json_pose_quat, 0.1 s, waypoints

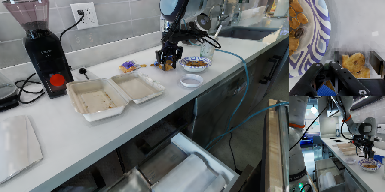R 548 -134 15, 0 1 -100, 49 87 1, 52. Camera 239 466 301, 52 -65 -56, -81 -58 -8
{"arm": {"position": [0.548, -0.134, 0.015], "rotation": [0.000, 0.255, 0.967, 0.004], "gripper": 0.052}}

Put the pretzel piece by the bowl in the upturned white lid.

{"arm": {"position": [0.548, -0.136, 0.008], "rotation": [0.001, 0.244, 0.970, 0.001], "gripper": 0.013}}
